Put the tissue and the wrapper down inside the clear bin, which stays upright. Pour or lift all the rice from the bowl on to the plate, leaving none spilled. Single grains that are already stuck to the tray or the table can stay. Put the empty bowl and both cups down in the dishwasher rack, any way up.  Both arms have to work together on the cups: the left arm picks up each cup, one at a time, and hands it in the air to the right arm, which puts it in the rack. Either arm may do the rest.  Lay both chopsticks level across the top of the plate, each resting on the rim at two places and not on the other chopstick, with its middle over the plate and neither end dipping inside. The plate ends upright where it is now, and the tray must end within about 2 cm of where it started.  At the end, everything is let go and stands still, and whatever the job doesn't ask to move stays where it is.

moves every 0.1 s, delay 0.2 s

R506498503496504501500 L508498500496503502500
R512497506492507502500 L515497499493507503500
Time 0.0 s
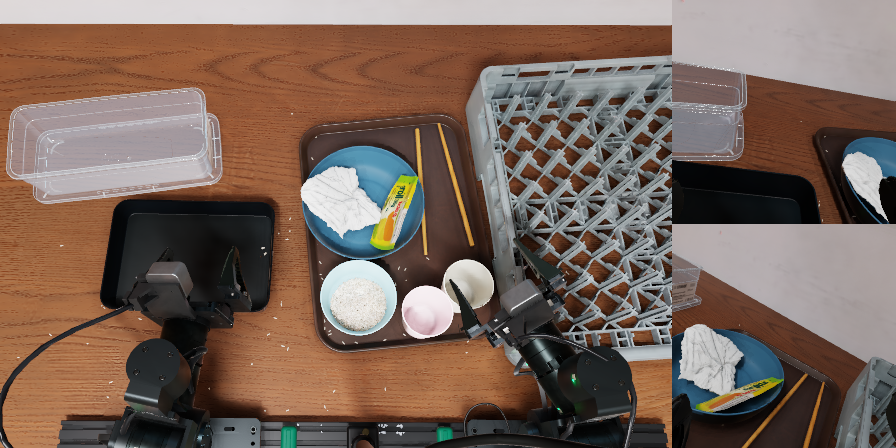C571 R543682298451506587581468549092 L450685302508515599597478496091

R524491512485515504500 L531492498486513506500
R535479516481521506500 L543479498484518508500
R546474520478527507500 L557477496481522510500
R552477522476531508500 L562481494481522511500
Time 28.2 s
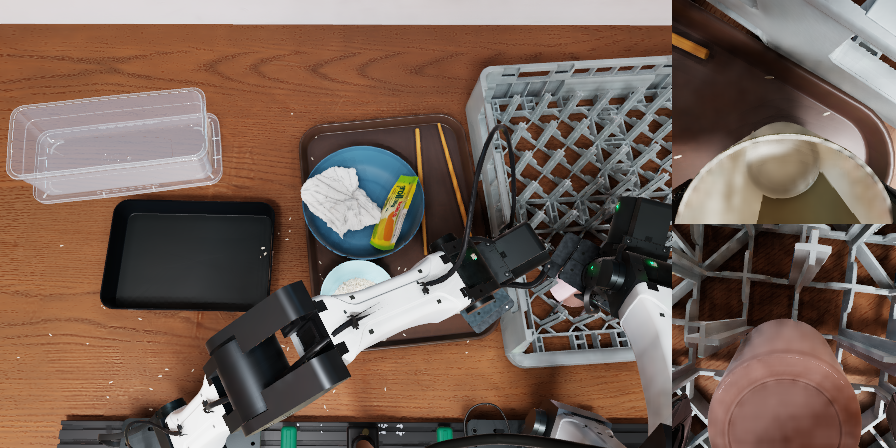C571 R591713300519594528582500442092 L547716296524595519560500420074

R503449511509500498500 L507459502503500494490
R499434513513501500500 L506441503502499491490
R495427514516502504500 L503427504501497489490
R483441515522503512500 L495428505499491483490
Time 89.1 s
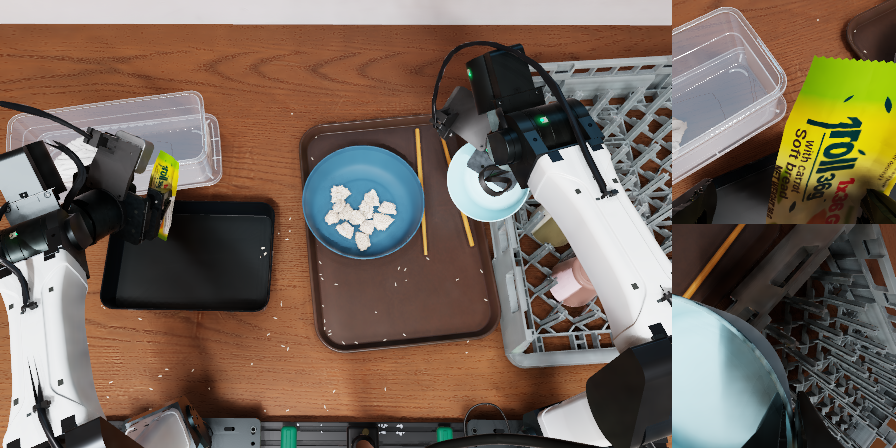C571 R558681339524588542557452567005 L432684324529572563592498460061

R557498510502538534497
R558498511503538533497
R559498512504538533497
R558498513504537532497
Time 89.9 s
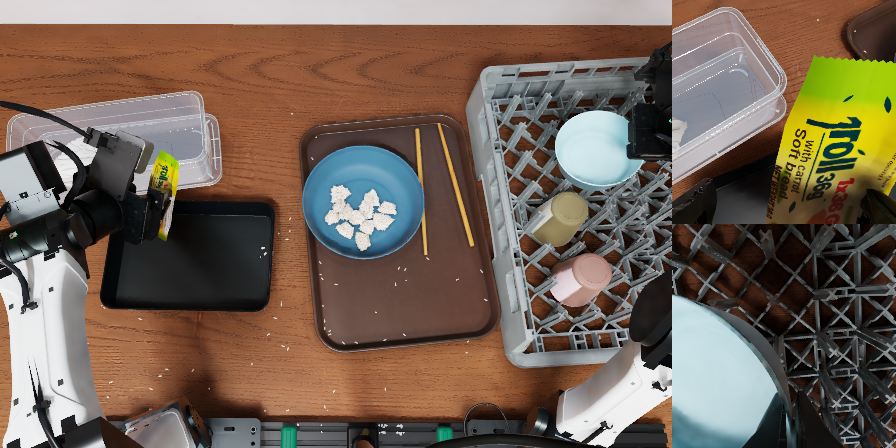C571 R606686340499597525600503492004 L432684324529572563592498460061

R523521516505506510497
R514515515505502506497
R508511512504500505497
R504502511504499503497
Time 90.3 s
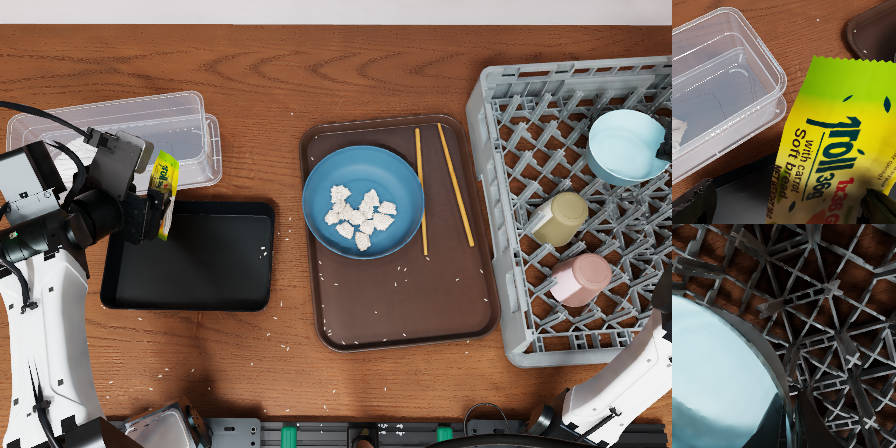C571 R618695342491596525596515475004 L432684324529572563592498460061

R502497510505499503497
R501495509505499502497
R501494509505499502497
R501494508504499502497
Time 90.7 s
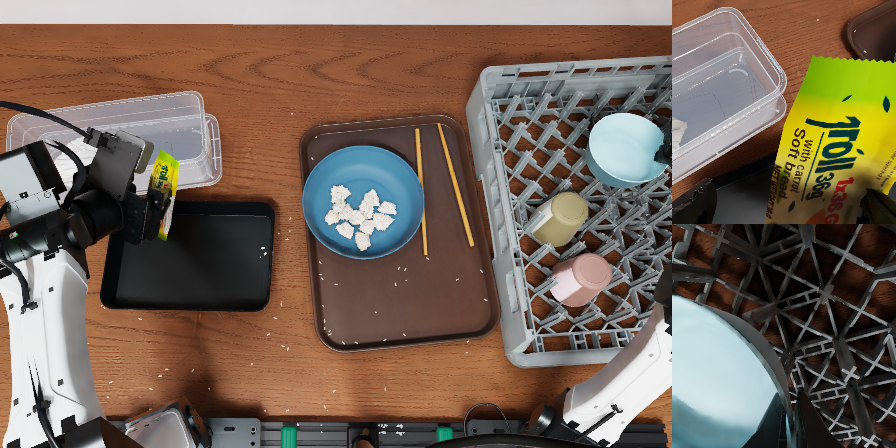C571 R619698343490596524595517475004 L432684324529572563592498460061

R501494508504499503497
R501494508504499502497
R501494508504499502497
R501494508504499502497
R501494508504499502497
R500497509504499503497
R500499508503499502497
R499501506502499502497
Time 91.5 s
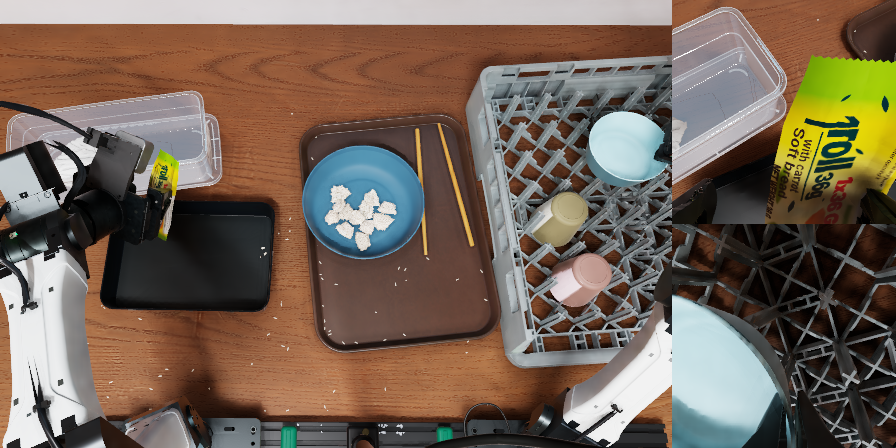C571 R619698344489596525595517475004 L432684324529572563592498460061

R500502507
R499503509
R499503510
R498504509
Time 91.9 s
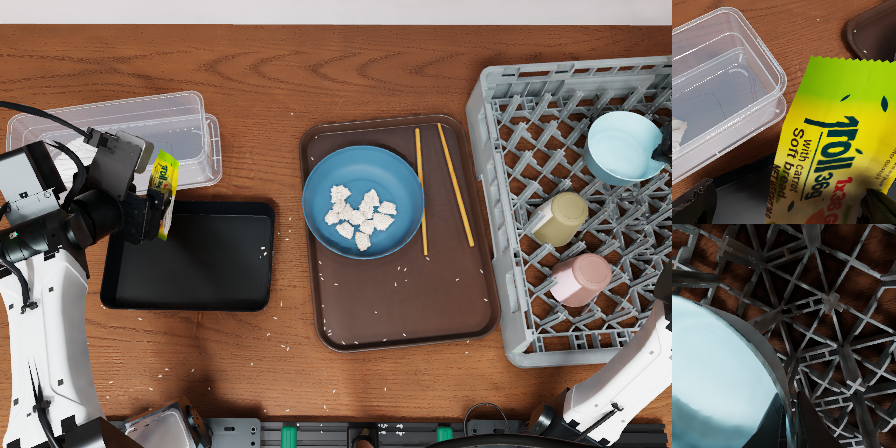C571 R619700344488596525595519475004 L432684324529572563592498460061

R498505508
R497505507
R496508504
R495511502
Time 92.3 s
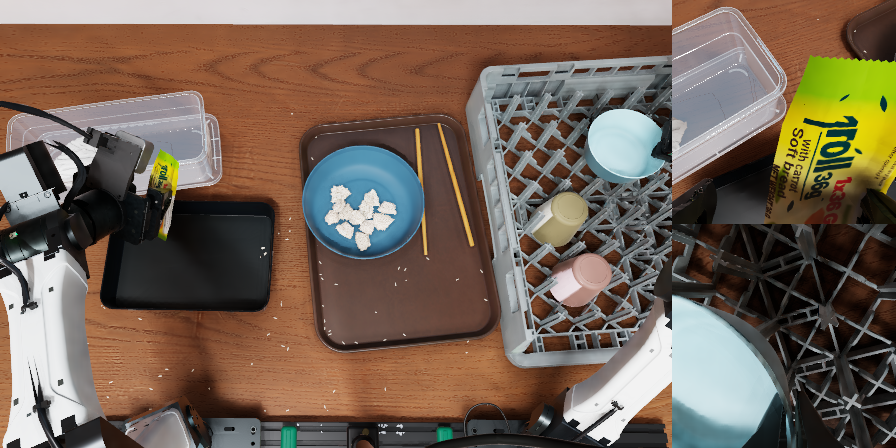C571 R620701346489596527595518476004 L432684324529572563592498460061

R495512501
R494513499
R494513500
R500500500500500500497
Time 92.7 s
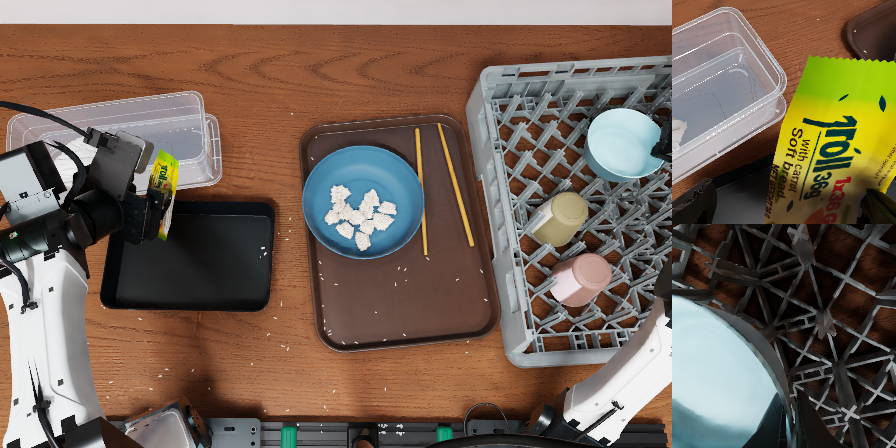C571 R620702347489595528595518476004 L432684324529572563592498460061

R500500500500500500497
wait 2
R498500501500500500523 L497503507498503504491
R498500501500500500523 L494505515496507508491
R499499500500500500515 L487507528494516516495
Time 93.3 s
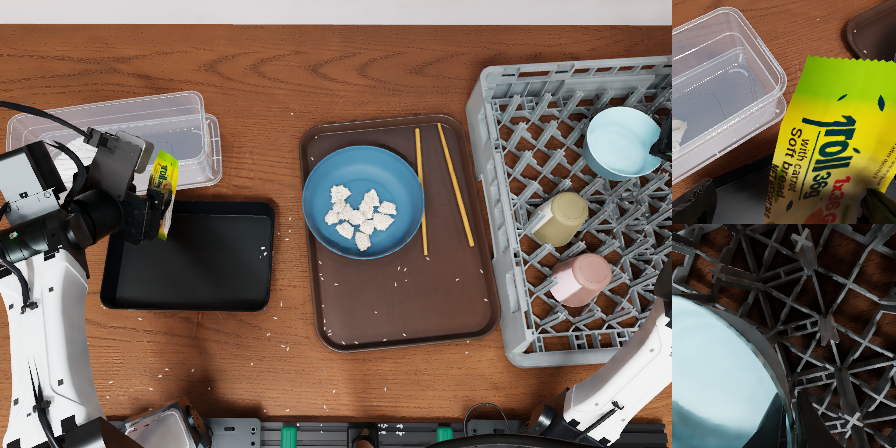C571 R620702348489595529595519476008 L432684324529572563592498460059

L480507538494523524500
R502484498502500499500 L476508545495532529500
R506470497504500498500 L473510547495538532500
R507454494505500497500 L471510547495542532500
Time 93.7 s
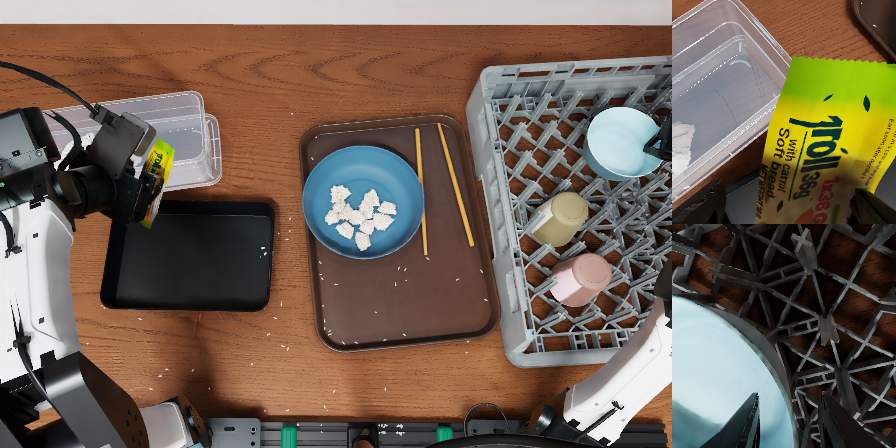C571 R620702347488595529595519476026 L428687331529581551585502447053

R508441492507500495500 L472511546494544530500
R493443494505497494500 L474511543495543527500
R479447498504495492500 L476512540495541523500
R458463503502492489500 L481517533495535518500
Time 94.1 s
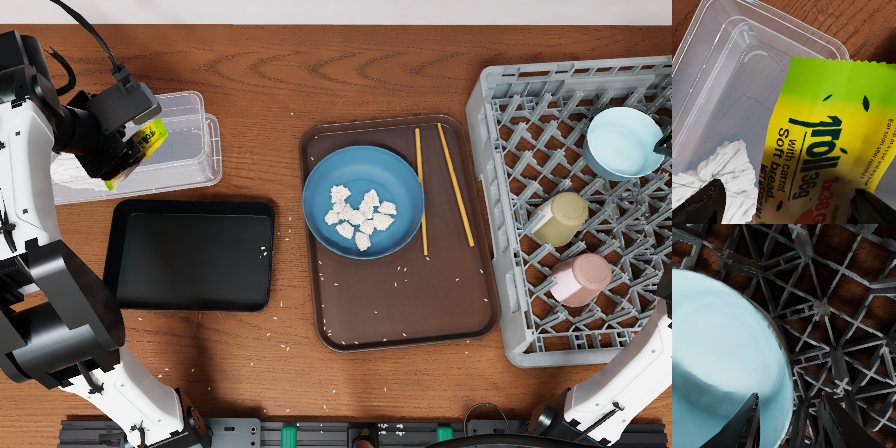C571 R620695344487595527595519476026 L420689344525592530556512418053

R439480508500489488500 L484523529496530515500
R425491508497488489500 L490534522495521510500
R424498507496490489500 L493542517494515507500
R428502508495492488500 L497546512493509504500
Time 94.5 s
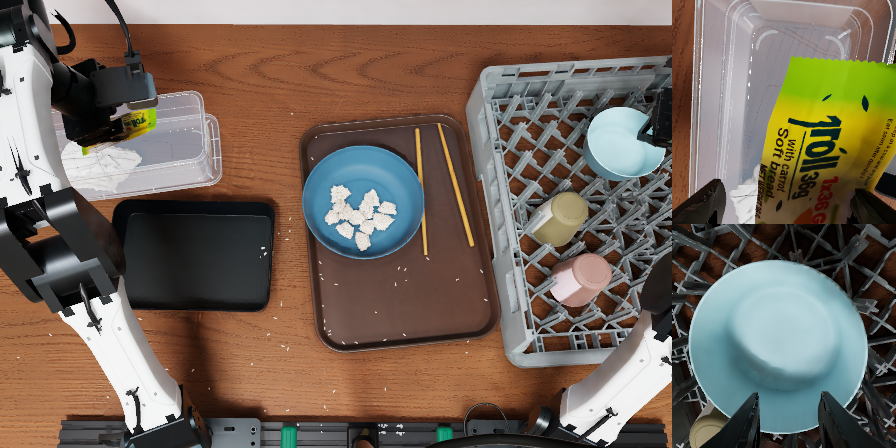C571 R606687346492596526598512487026 L413694354519597518526512404053

R430503510495492488500 L498547510493506502500
R431501510495493487500 L500544505493504501500
R432503511495493487500 L501542501492502500500
R435507514496493487500 L501536501494502501500
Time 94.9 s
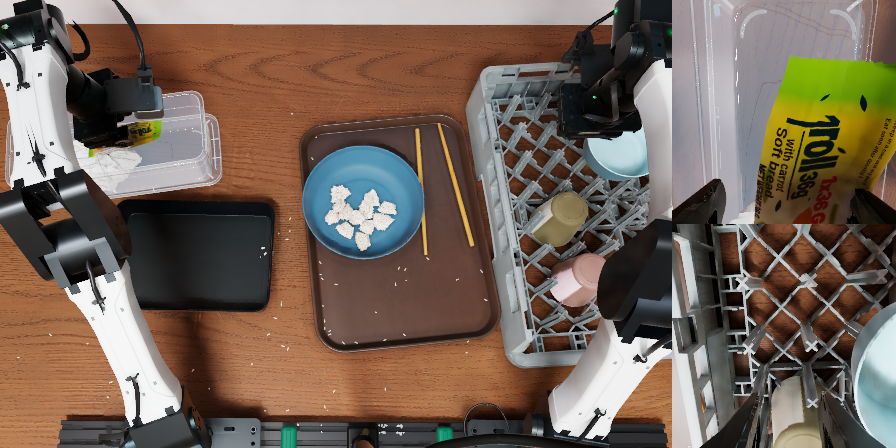C571 R579690349497598518600502504026 L412707356519598509518505402053

R438511514497494488500 L500535501494501500500
R452523511498496490500 L500529500495501500500
R464534508498498491500 L500525499495501500500
R480545506499501494500 L501518500497501501500
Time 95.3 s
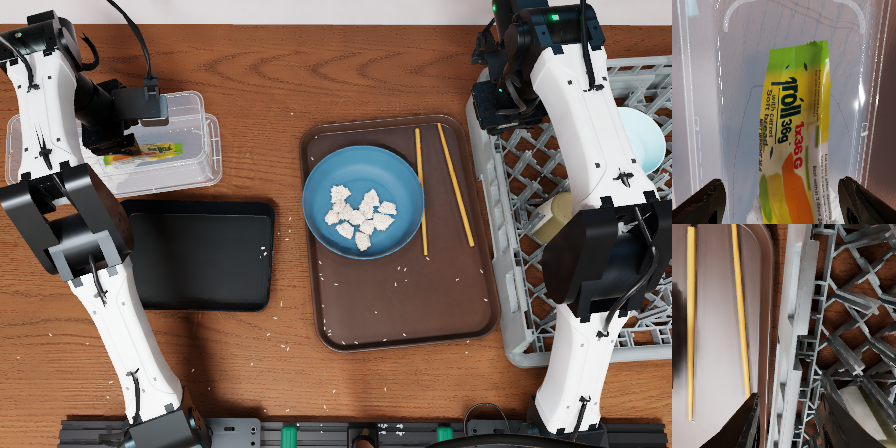C571 R554693352506599512598492518026 L411714357521598505518501402053

R490553503499503495500 L502513501
R495556497497503496500 L502513501
R495555494496502497500 L502513500497501501500
R494543493497502497500 L502513500497501501500
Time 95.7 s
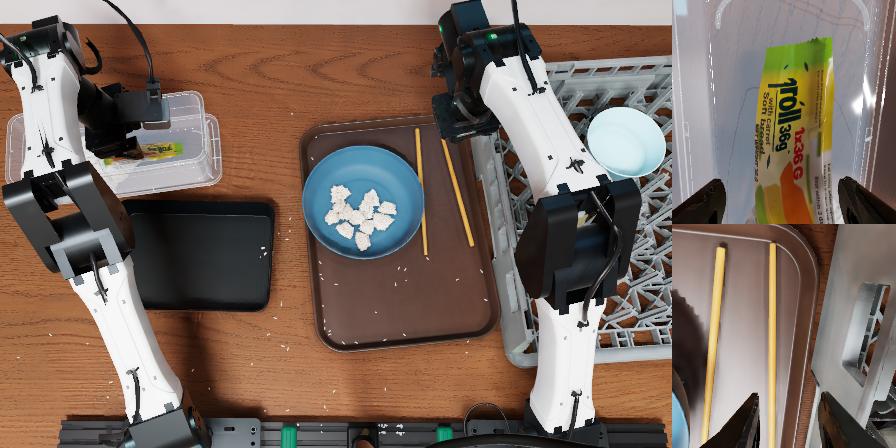C571 R546707356509599514597489519026 L411717357521598504518500402053

R495532493497501498500 L502512500497501501500
R497518494498501498500 L502513500497501501500
R498511495 L502513501
R499508495 L502513501
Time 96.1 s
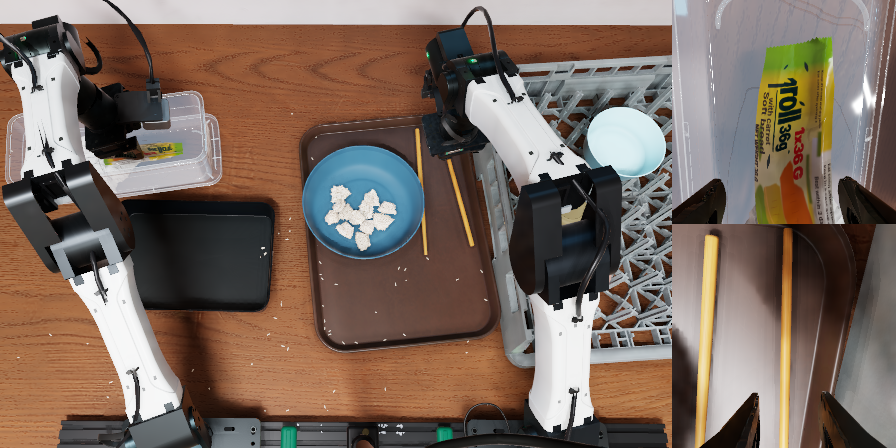C571 R545719356509599512598489519026 L411717357521598504518500402053

R499507495 L502512501
R499507495 L501513501
R499507495 L501513501
R498507495 L502512501
R499507495 L502512501
R499506497 L502512502
R500505497 L502511501
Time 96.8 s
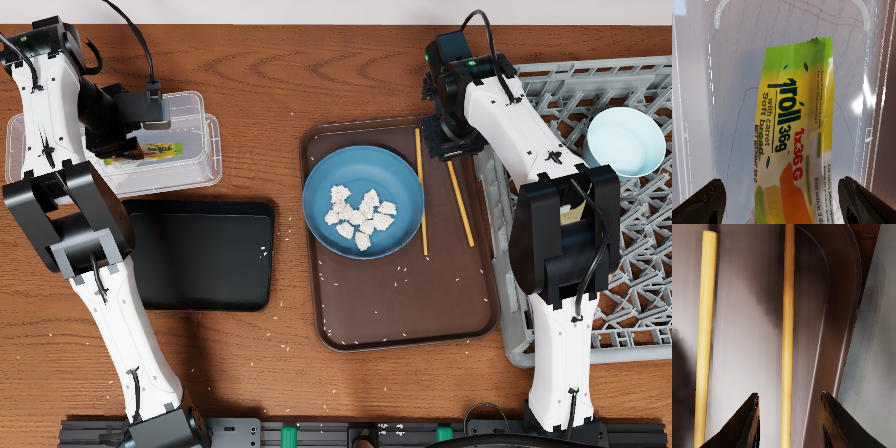C571 R545720355509599511598489519026 L411717357521598504518500402053

R500505498 L501511501
R500505498 L501511501
R500505498 L502511502
R500505498 L502511502
R500505498 L502511502
R500505498 L501511501
R499504498 L501510501
R499503498 L500509501
R500502498 L500507501
R500502498 L500506501
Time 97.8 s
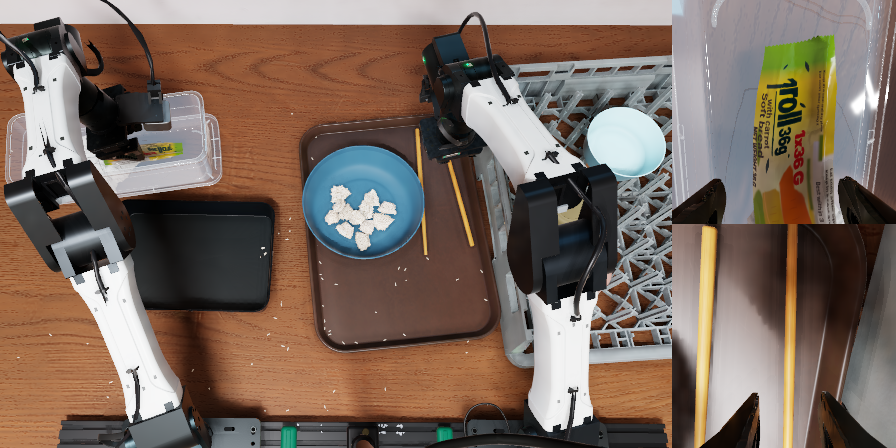C571 R544720355510599511598488518026 L411718357521598503518499402053

R500502499 L500506500
R500501499 L500507500
L500507500
L500507500
L500507500
R500504499500500497500 L500507500
R500507500500500496500 L500507500
R500509500500500495500 L500507500
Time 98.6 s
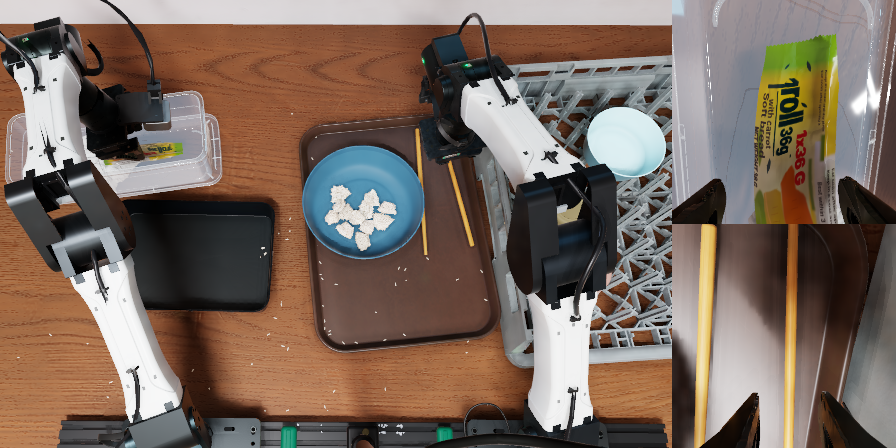C571 R544721355511599511597487518026 L411718357521598503518499402053

R501510500501500494500 L500506500
R501508501501501495500 L501503501
R503507501500501496500
R505507501 L501499502
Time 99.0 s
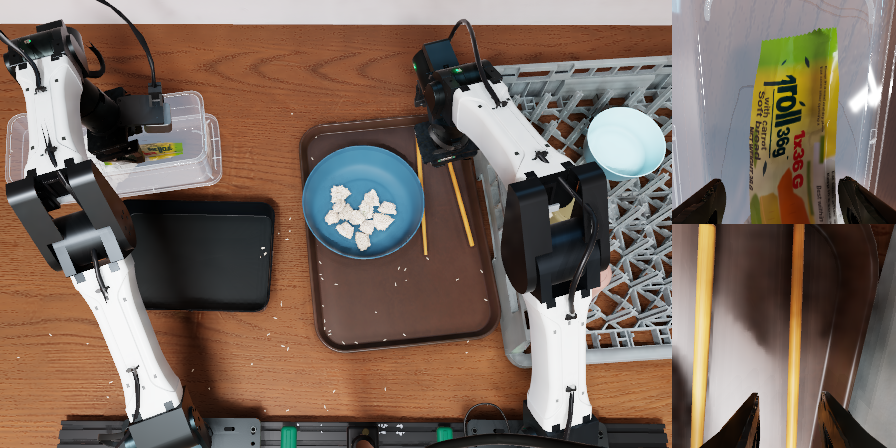C571 R544723355515598511597483519026 L411720356521598501518498402053

R506507502 L502500501
R507506503 L502500501
R508508502 L502500501
R509509501 L502500501
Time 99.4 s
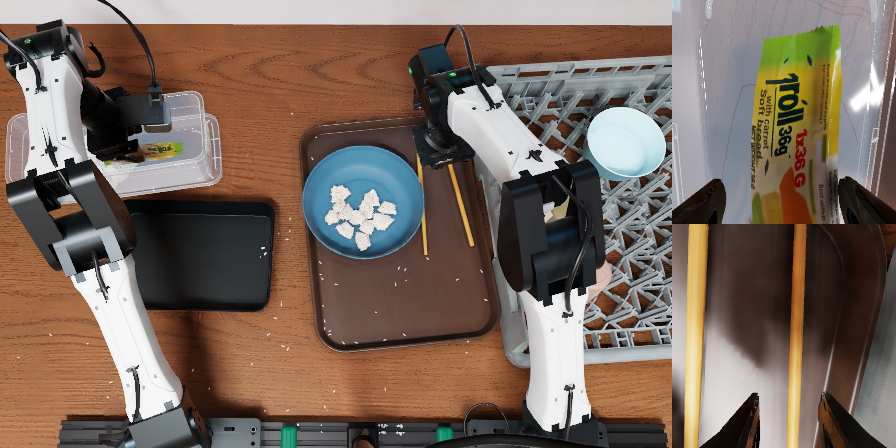C571 R544726355517598512596481518026 L411720357520598502518498402053

R508510500 L502500501
R508509501 L502500500
R508508501 L502500500
R508509501 L502500500
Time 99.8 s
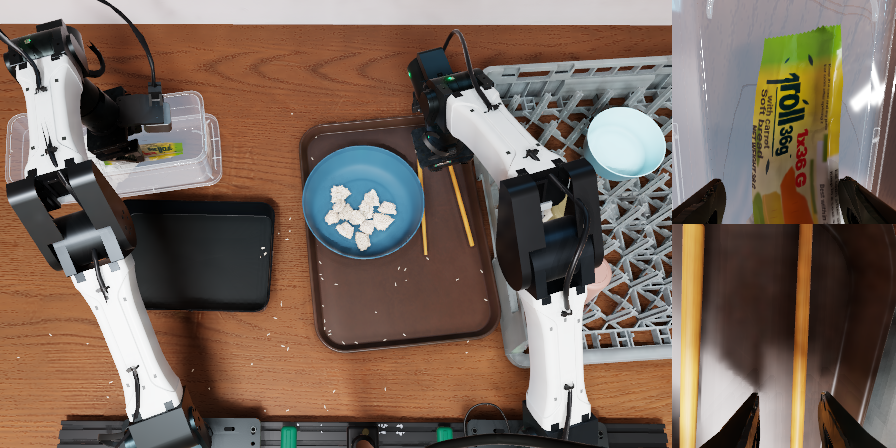C571 R544728356517598512596481518026 L411720357520598502518498402053

R509509501 L502500500
R509509500 L502500500
R509510500 L502500500
R500500500500500500500
